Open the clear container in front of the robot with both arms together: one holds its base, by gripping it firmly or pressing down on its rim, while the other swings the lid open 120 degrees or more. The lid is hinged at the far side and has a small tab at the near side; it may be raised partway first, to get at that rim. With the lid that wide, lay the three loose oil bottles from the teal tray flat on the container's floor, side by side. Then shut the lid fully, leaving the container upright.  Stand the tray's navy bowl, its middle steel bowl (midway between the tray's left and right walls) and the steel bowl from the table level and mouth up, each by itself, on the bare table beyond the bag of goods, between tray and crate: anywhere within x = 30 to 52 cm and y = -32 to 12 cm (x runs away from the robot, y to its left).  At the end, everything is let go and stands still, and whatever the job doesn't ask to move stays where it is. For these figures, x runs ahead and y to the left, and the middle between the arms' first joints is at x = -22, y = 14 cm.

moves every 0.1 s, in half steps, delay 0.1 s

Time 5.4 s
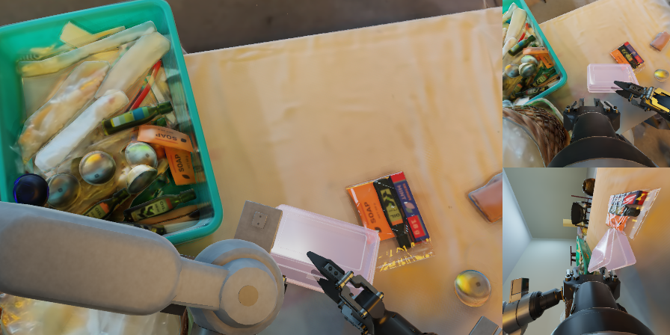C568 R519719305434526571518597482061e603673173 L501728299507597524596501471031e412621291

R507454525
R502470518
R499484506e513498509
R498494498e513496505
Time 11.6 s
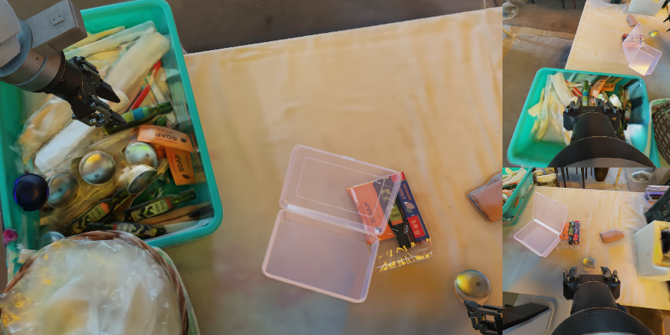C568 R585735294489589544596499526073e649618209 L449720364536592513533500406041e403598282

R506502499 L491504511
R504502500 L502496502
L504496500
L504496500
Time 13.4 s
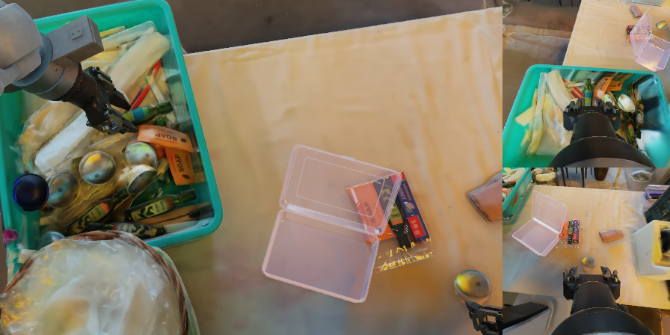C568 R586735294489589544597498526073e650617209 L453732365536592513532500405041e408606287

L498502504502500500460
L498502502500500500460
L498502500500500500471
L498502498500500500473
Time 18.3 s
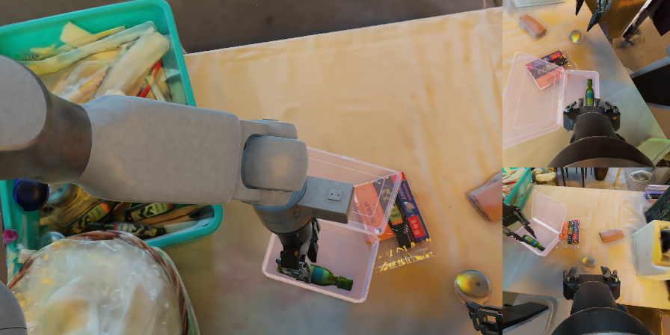C568 R586735294489589544597498526073e650617210 L523741304525595480472488405034e439609303

hold
L500484500
L500470504
L495444511
L489430511
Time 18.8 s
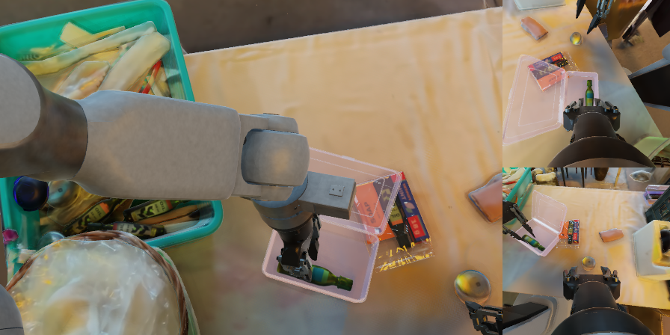C568 R586735294489589544597498526073e650617210 L522736305524595480472487405034e437605302

L474422519
L458422522
L433434531500496500500
L413450533500492500500
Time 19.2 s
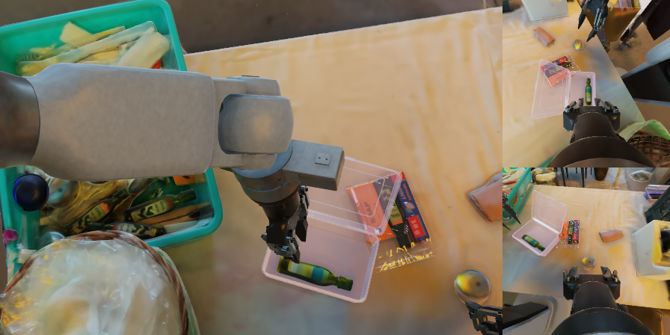C568 R586735294489589544597498526073e650617210 L514721310525595480473487405034e429595297

L393472535500490498500
L387486535498490498500
L379494536498488500500
L380494544500488500500
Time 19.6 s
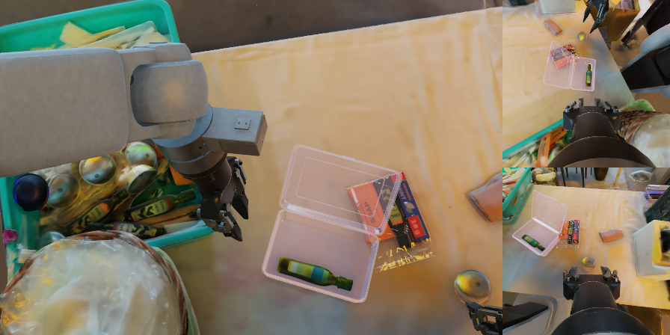C568 R586735294489589544597498526073e650617210 L491717317527594480480485403034e415591288

L379494542500488498500
L381496542500488498500e440514458
L391508533500488500500e448522465
L406522523500490500500
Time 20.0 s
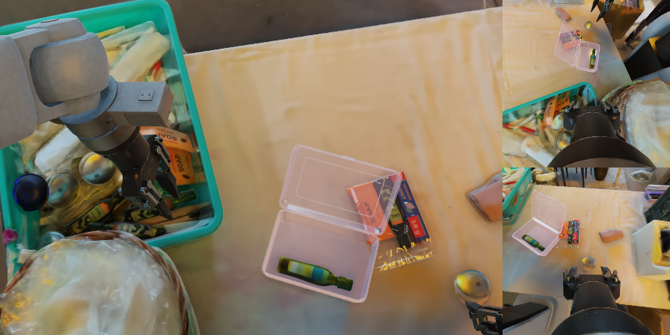C568 R586735294489589544597498526073e650617210 L467716324530594482488485402034e404592280

L428540505498494500500
L441550498
L461550490
L473548487
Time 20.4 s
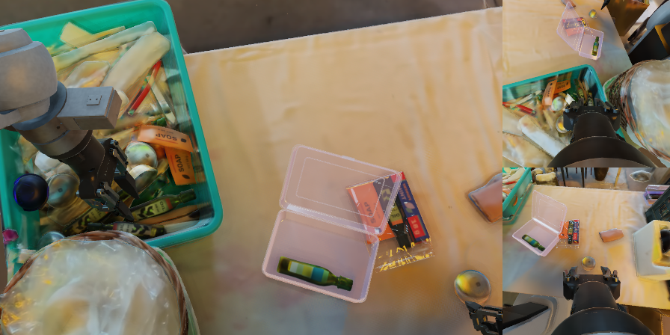C568 R586735294489589544597498526073e650617210 L455725324530594482491484402034e400596278

L487528491
L494508497
hold
hold
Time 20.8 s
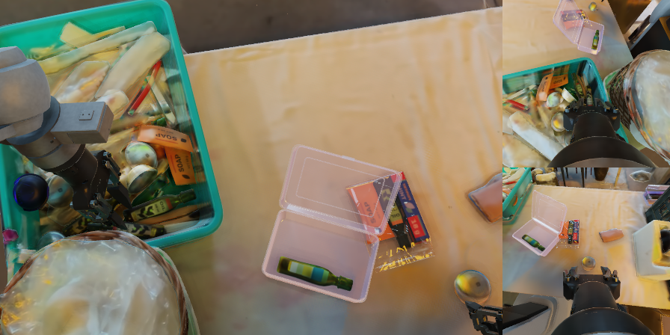C568 R586735294489589544597498526073e650617210 L453729323530594482491484402034e399599278

hold
L510498497
L520498494
L523520490
L521540488
L516548482
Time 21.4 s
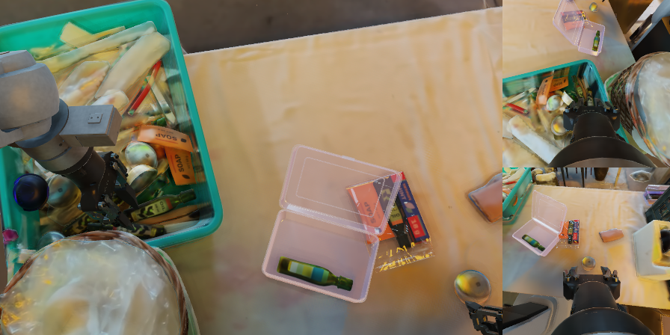C568 R586735294489589544597498526073e650617210 L457732322530594483491485402034e400600279

L515546487
L511536493
L509526493
L506514497
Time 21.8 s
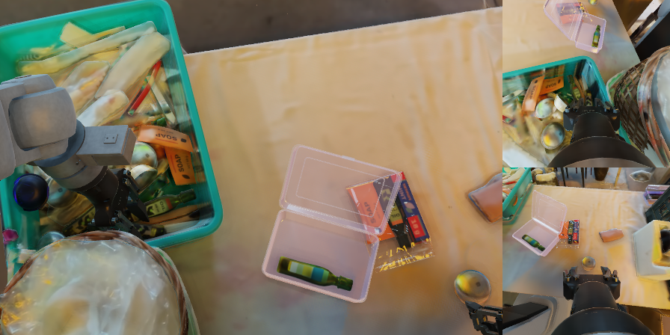C568 R586735294489589544597498526073e650617210 L459740320530594482491484402034e401604282

L504506498
L502504498500500500466
L502502498500500500466
L502502498500500500474
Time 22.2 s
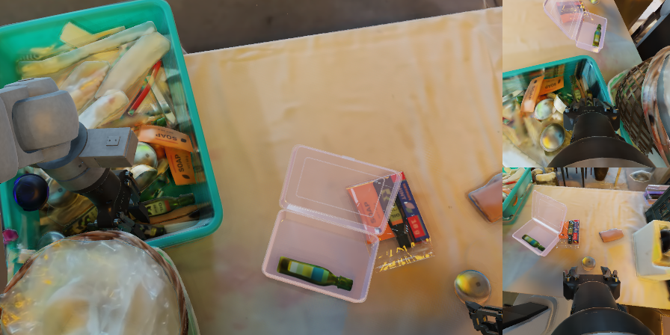C568 R586735294489589544597498526073e650617210 L459740320530594483491485402026e402605282

L502502498500500500474
L502502498498500500474
L500486502
L501472506
L503446514
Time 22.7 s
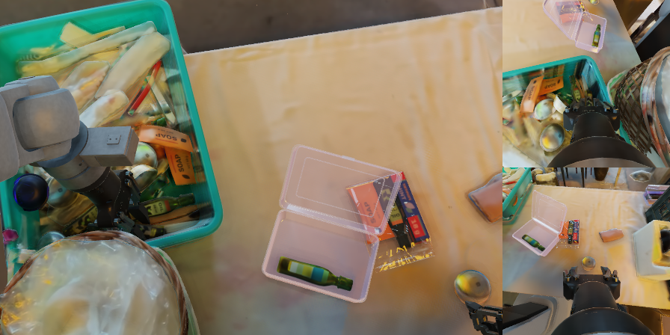C568 R586735294489589544597498526073e650617210 L459738320530594481491483402026e401603282

L504430518e486470477
L516416519e486464475
L523412514504500498490
L551422505506504495490
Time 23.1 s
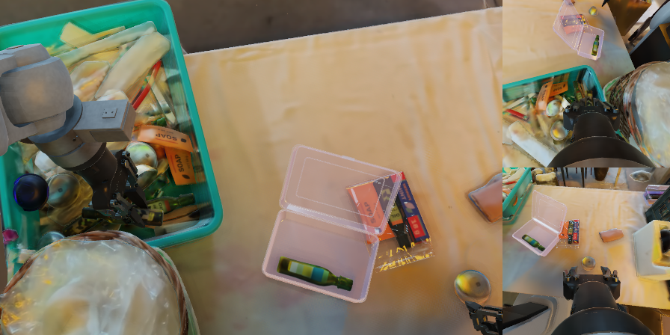C568 R586735294489589544597498526073e650617210 L462723323530594482491484402026e400598279

L568438495505504493490
L597464483505508493490
L610480477507510493490
L623492468505512491490
